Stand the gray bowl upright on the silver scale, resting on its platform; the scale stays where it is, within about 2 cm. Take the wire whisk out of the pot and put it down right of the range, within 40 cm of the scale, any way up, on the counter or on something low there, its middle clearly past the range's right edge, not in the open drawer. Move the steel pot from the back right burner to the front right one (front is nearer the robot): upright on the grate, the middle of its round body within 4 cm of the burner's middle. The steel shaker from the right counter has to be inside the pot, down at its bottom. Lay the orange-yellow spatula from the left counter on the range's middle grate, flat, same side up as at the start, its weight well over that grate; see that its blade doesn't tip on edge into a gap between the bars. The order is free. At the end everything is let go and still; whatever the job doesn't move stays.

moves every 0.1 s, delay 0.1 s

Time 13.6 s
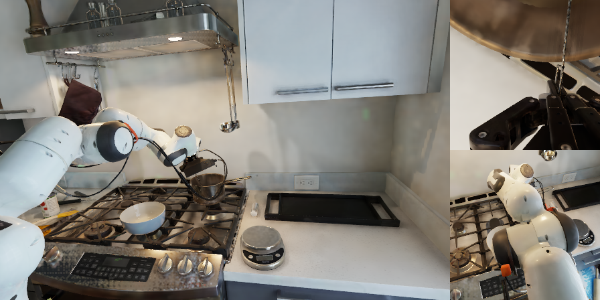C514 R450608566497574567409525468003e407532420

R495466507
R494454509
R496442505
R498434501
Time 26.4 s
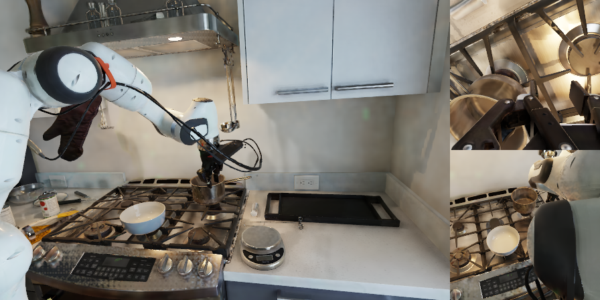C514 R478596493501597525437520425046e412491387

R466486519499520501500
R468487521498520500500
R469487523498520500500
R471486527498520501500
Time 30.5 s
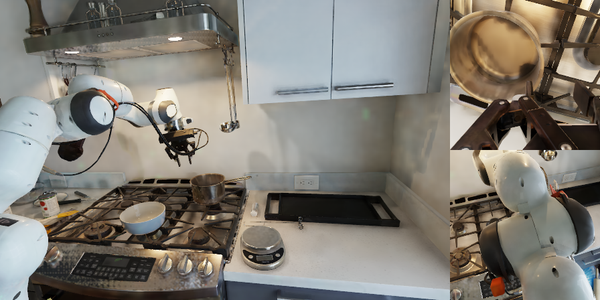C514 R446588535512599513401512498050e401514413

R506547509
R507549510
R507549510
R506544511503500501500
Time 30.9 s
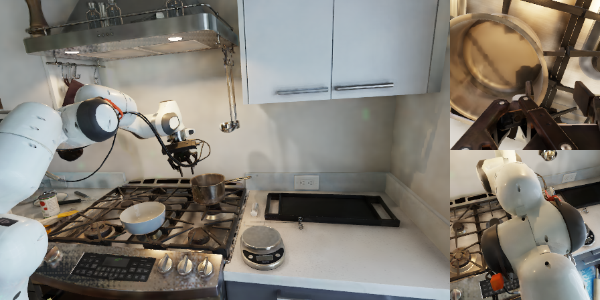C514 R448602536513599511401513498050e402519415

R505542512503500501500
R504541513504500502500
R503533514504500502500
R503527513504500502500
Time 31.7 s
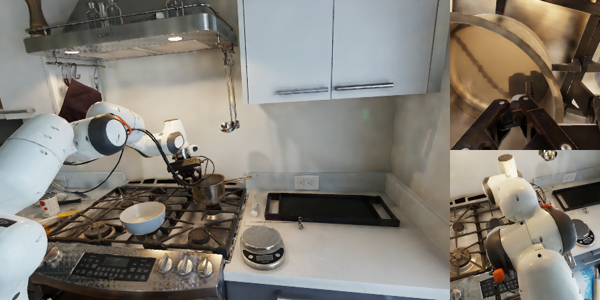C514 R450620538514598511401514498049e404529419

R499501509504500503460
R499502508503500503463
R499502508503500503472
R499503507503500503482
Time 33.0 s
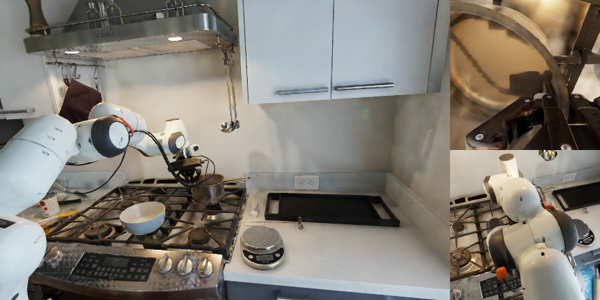C514 R450620540512598514401512499011e405529419

R499466491
R501470489
R502474488
R502476487
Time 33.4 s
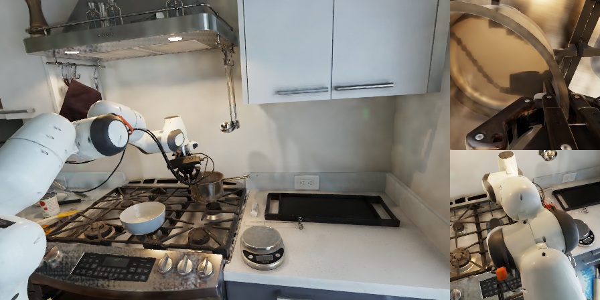C514 R449617541511598515401512499011e405528419

R502476487
R502476489
R502478492
R503483496
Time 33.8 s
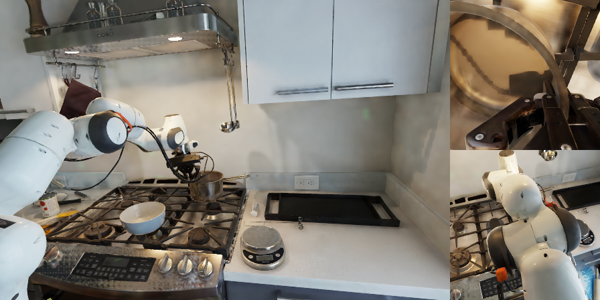C514 R449614539510599513401511499011e405526418

R503490498
R503497500
R502503501
R501504502
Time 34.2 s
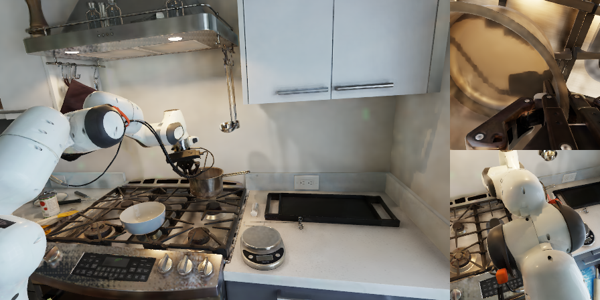C514 R449610537510599513401511498011e405522416

R501503503
R501501505
R502501505
R502501505
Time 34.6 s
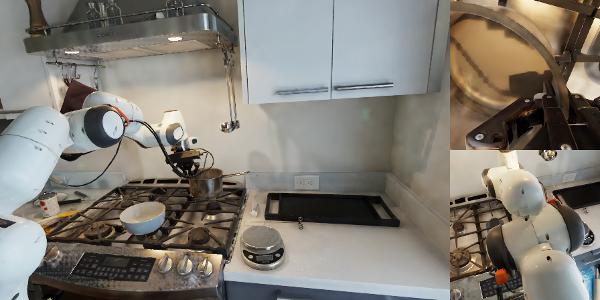C514 R449611537511599512401511497011e404522417

R503501505
R502501505
R502501505
R502501504
R501501504
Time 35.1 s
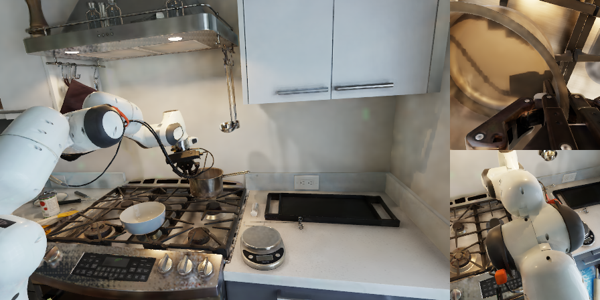C514 R449611537511599513401512497011e404522417

R501501503
hold
hold
hold
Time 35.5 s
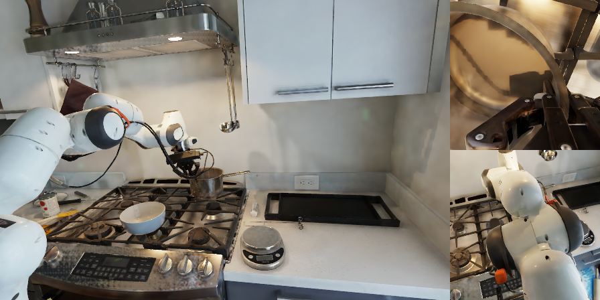C514 R449611538512598513401512497011e404523417

hold
hold
hold
R499499484501495501490
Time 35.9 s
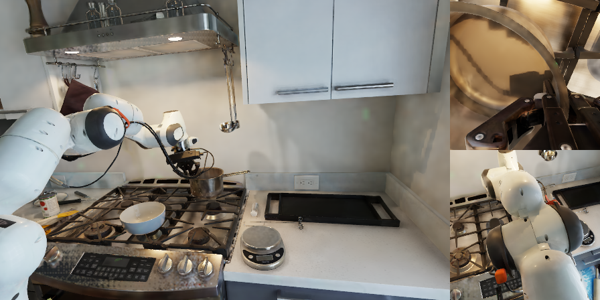C514 R450611538512598514401512498011e404523417

R497498469501488502490
R495498462501486503490
R490495449500482504490
R485491442501480505490
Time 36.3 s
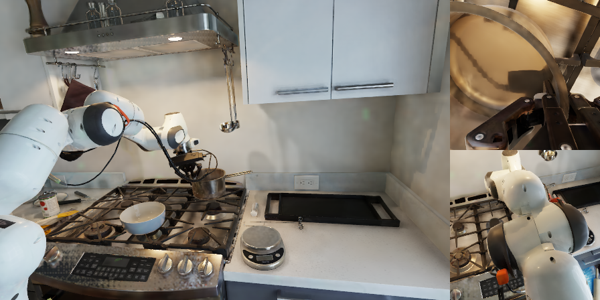C514 R452612535512598516401513491011e405519415

R481490437501477506490
R478489433501477506490
R478490432501476506490
R478490432501476506490
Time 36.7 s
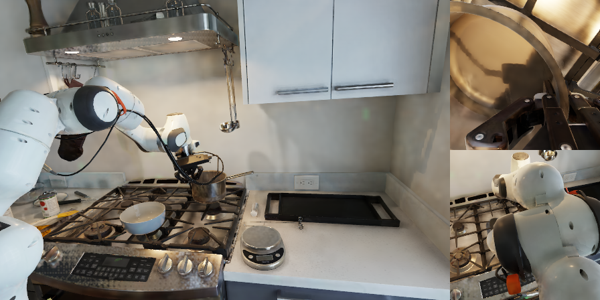C514 R453612522507598517405511472011e407507407

R479490433501476505490
R480490435502476504490
R481490436502476503490
R482490437502477503490
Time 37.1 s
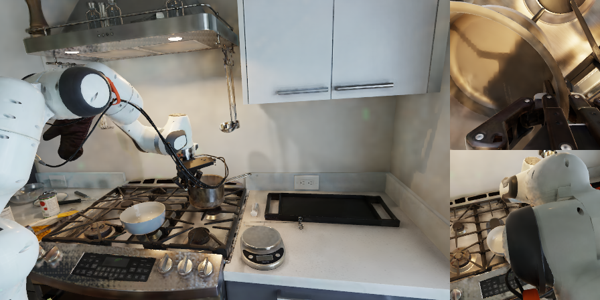C514 R453612507500599517413508452011e409497397

R483490438502477503490
R484490439503476503490
R485490440503476502490
R486490441503476502490
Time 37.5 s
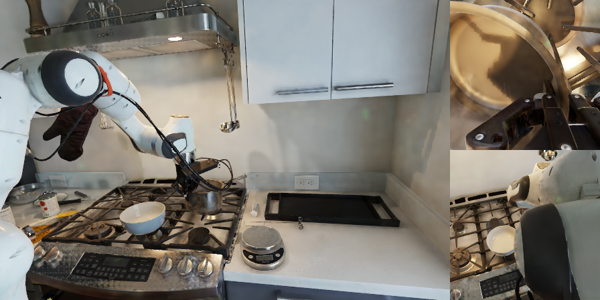C514 R453612491495599515425506434011e409491388

R487490442503476502490
R487490447504478502490
R486490457504482502490
R485494465503485502490
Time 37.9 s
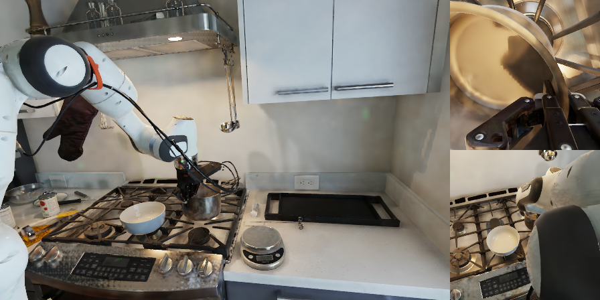C514 R454612477491599513440506420011e409486381

R484498471503488502490
R484501476503489502490
R484499481503492502490
R485500486504494501490
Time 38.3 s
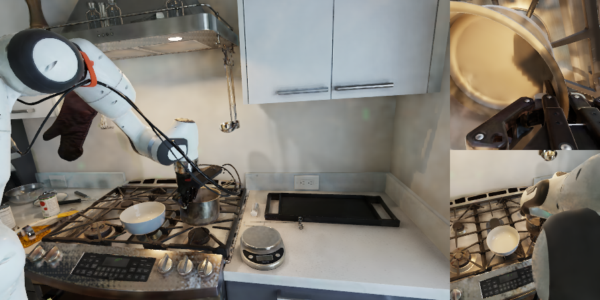C514 R454614470489599512449505414011e408484378

R486499490504496501490
R486499492504496501490
R487498493504497501490
R488500494504497502490
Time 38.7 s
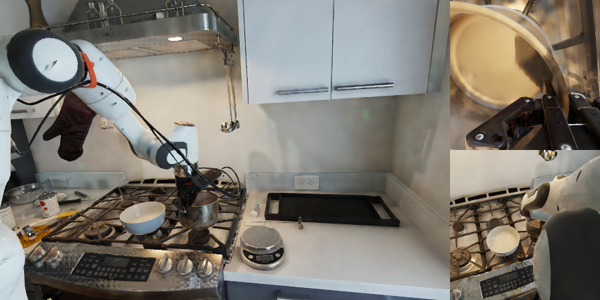C514 R454616468489599511452505412011e408484378

R488501495504498502490
R489501496504498502490
R489501497504498501490
R489500498504498501537
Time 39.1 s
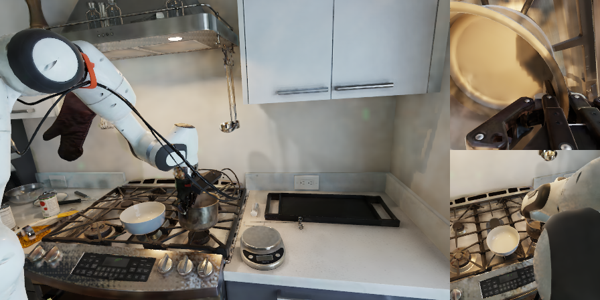C514 R453617467489599512452505412011e408484378

R489499498504498501537
R489498498503498502537
R487500495502498502527
R487500494502499503518
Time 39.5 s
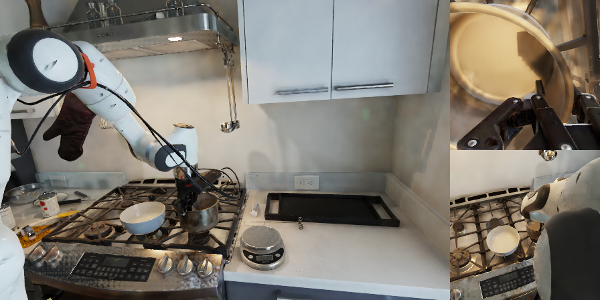C514 R454617468490599514453507412034e408484377

R488502493501499502509
R491503492
R494502493
R497501496
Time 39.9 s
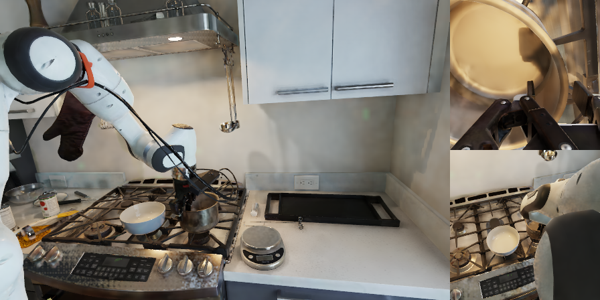C514 R451617467488598515454507412048e408484376

R499500498
hold
hold
hold
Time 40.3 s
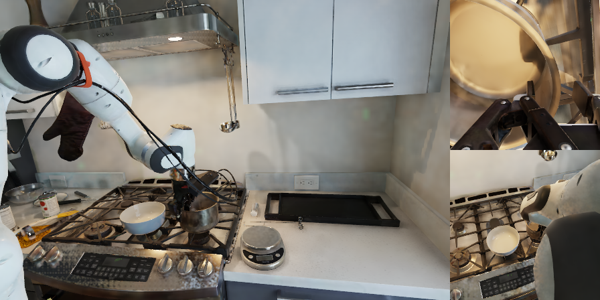C514 R450617466488598515454507412048e407483375

hold
R502489500
R503477498
R509461495500502501500
R513449492500503502500
R525459496501510503500
R535474502502517504500
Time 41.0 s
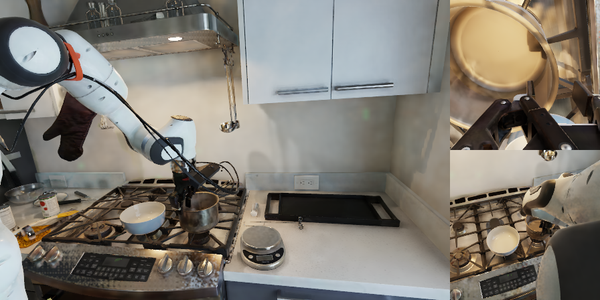C514 R453607466488598517452510413048e405481371

R541491509502523505500
R543502515502526507500
R544506522502527507500
R545508527502528507500
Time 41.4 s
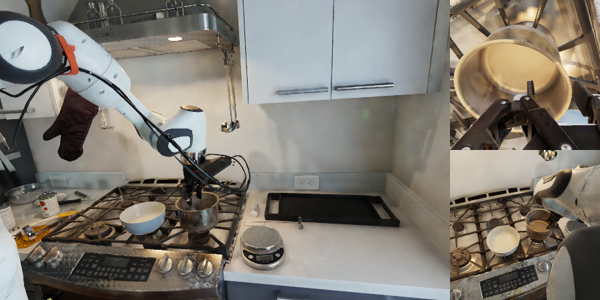C514 R464601466489596524436512424048e406481369

R547509531503529506500
R547509532503529506500
R547509532504529506500
R548509532504529506500
